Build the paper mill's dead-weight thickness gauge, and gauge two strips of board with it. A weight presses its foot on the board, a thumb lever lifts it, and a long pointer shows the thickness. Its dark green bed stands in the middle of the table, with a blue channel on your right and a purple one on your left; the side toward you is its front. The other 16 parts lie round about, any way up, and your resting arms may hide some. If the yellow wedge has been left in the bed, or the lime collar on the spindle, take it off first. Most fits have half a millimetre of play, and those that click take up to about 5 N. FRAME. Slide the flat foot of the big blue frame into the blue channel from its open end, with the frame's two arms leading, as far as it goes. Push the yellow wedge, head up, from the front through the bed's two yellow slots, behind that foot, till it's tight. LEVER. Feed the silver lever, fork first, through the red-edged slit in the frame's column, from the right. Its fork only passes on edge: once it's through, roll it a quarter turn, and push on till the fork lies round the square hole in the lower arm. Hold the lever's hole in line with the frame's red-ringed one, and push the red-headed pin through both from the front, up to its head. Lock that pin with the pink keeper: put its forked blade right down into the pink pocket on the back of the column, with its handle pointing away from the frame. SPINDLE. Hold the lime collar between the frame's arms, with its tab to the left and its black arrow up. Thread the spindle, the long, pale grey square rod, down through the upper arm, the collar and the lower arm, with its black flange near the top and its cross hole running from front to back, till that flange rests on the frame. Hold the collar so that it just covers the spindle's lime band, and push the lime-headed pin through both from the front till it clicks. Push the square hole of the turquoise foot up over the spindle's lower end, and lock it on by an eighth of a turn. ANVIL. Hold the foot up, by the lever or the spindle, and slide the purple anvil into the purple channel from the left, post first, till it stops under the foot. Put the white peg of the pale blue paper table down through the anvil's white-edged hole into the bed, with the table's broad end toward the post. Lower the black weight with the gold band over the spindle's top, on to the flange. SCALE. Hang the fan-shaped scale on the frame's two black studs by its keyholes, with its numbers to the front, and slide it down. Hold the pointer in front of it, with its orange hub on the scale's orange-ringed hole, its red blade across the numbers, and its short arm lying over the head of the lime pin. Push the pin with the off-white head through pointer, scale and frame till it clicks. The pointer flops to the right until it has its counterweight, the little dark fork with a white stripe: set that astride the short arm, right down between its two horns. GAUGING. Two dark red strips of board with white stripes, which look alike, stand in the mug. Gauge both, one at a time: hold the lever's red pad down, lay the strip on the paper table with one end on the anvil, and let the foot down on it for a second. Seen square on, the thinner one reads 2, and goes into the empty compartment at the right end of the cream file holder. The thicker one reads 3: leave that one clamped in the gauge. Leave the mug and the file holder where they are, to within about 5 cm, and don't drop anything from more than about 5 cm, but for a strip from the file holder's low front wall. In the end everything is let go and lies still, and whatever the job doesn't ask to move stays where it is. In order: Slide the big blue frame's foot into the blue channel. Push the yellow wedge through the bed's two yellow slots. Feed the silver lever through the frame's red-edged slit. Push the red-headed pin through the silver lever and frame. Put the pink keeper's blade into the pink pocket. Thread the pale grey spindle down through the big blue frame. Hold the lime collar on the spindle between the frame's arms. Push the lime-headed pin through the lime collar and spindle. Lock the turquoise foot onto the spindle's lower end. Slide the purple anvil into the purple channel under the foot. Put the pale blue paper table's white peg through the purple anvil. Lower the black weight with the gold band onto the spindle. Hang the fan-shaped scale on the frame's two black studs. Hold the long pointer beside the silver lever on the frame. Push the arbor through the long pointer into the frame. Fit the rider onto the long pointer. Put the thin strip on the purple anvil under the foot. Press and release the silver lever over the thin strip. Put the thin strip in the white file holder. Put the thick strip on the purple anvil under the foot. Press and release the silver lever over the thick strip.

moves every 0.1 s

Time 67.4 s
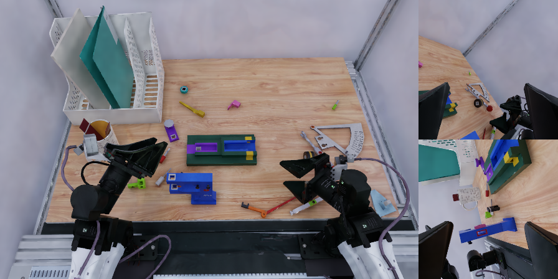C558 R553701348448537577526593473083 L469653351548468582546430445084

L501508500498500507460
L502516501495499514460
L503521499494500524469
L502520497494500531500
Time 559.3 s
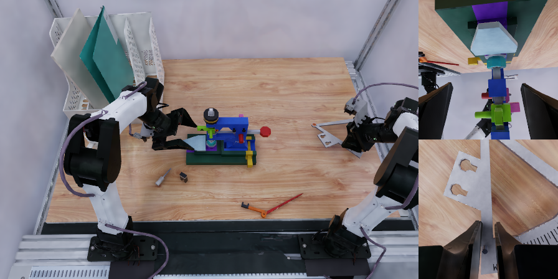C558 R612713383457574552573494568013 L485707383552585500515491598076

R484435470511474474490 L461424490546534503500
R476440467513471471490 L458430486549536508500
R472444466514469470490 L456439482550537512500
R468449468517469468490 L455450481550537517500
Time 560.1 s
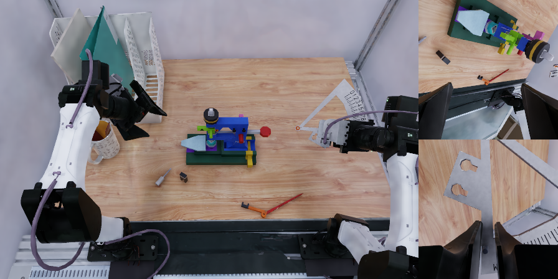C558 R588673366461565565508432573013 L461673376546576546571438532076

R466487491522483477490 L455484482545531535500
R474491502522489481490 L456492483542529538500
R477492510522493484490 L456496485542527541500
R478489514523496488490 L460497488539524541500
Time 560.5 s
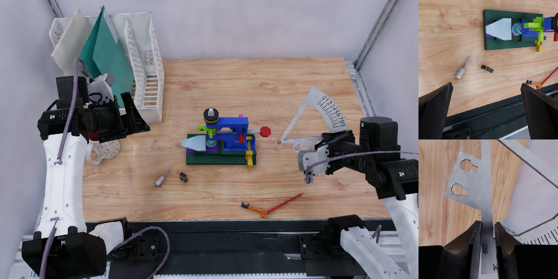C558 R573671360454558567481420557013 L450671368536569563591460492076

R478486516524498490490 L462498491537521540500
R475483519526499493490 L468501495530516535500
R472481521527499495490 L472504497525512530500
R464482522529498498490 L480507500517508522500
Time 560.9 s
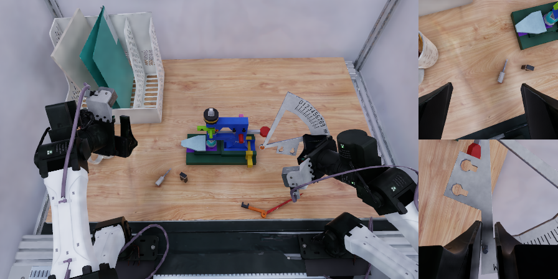C558 R561670360447549569468413538013 L443673362527561574595492471076

R459480523530497501490 L485508501512505515500
R456483523529497503490 L490503505508503510500
R456483523528497505490 L492499506507501507500
R460486524525499505490 L494496508506500505500
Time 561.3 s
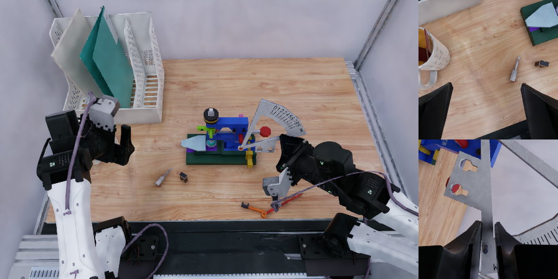C558 R545672361437537569464408517013 L441675361525559577595502468076

R463489522522500505490 L494496507505500504500
R471488521518501505490 L495497507504500503500
R477487519516502505490 L495496506504500503500
R483487517514503505490 L496496505504499503500
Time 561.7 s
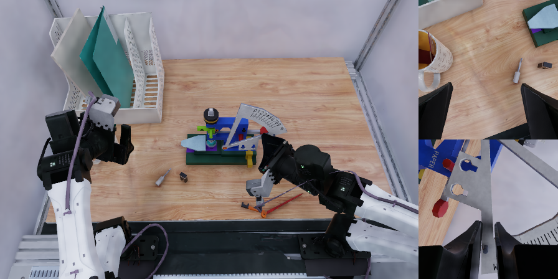C558 R535675364434531568463407507013 L440674362524558578594504467076

R487490515513503505490 L496498504503499502500
R490493514511503504490 L497499502
R493494514509504504490
R495492514508504504490
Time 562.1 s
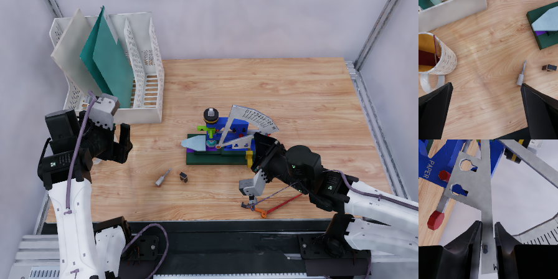C558 R531677366433529568463407503013 L439674363523557579595506468076

R498492514508504504490
R500493514507504504490
R502494515507504503490
R503494517506504503490
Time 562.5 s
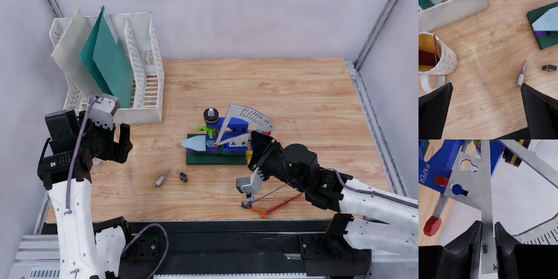C558 R529678368432528568463407502013 L439674363523557579595506468076

R504494517506504503490
R504494517506504503490
R503494516506503503490
R504495516506504502490
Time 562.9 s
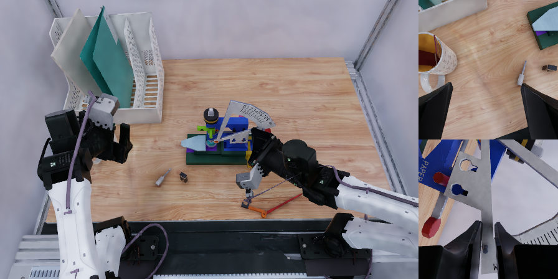C558 R530679372433528568463407502013 L439674363523557579595506468076

R505496517505504502490
R504494513506504502490
R504492511506504502490
R502490508506504503490
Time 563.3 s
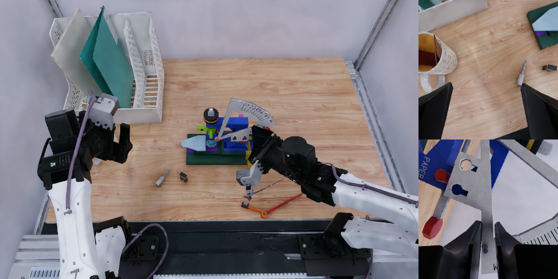C558 R531681374434529569463407503013 L439674363523557579595506468076

R503490507506504503490
R503490507506504503490
R503490507506504503490
R503491506505504502490
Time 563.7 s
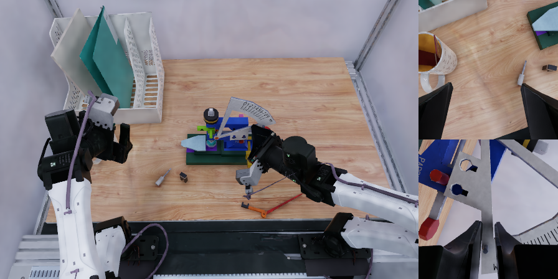C558 R530680374433527569464407501013 L439674363523557579595506468076

R504494505504504502490
R504495504503503501490
R503497502502502501490
R501498501
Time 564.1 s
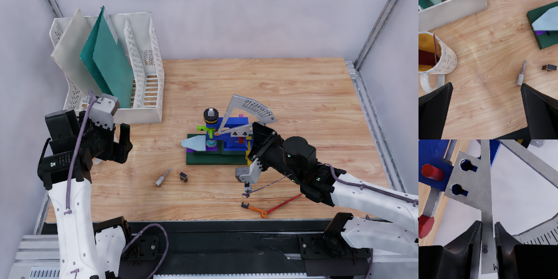C558 R531678375435524572465406499013 L439674363523557579595506468076

hold
hold
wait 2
R499502501
R498502502
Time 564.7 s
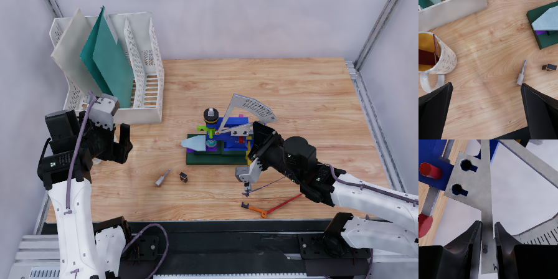C558 R531678376435523572465406499013 L439674363523557579595506468076

R498502502
R498500501
R498497500
R498496500
R498496499
R498496500
R498496500
R499496500
R499496500
R499496500
R499496500
R499496500
R500497500
R500497500
R500497501
R499496502
R499496504
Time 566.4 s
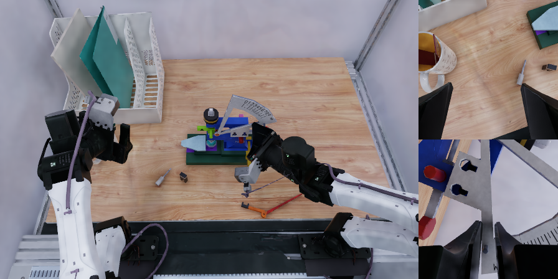C558 R531679376435525572465406500013 L439674363523557579595506468076

R499496505
R500496506
R500498505
R499499504
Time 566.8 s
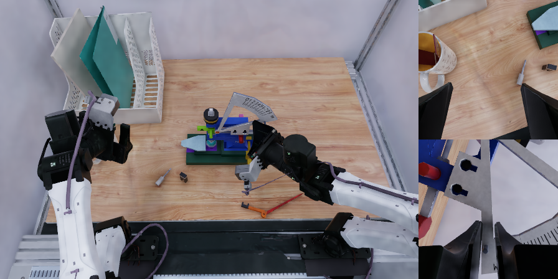C558 R531678377435523572466406500013 L439674363523557579595506468076

R498499503
R499499503
R499498504
R499498504
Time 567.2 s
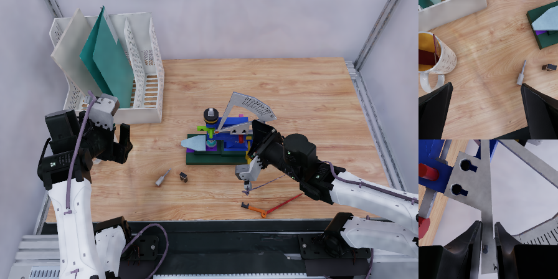C558 R531677377434523571466406499013 L439674363523557579595506468076

R499497505
R499497505
R500499506
R501500507
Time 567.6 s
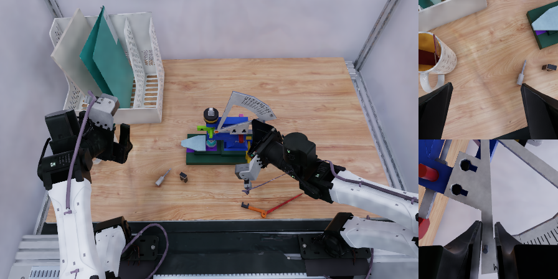C558 R531677377434524571466406500013 L439674363523557579595506468076

R501500506
R500499505
R499498504
R500499504
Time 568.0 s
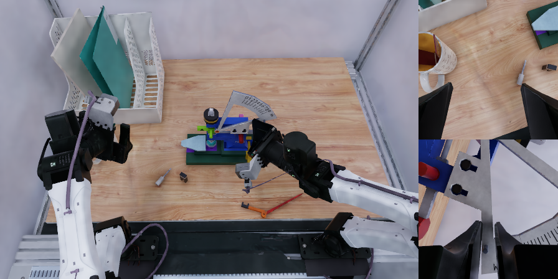C558 R531678378434524571465406500013 L439674363523557579595506468076

R500499504
R500499503
R500499502
R500499501
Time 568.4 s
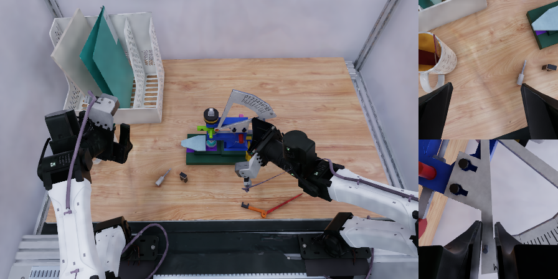C558 R531677379434524572465406499013 L439674363523557579595506468076

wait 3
R500502499
R499502499
R500503499
R501504500501501500490
R501506500
R501508500
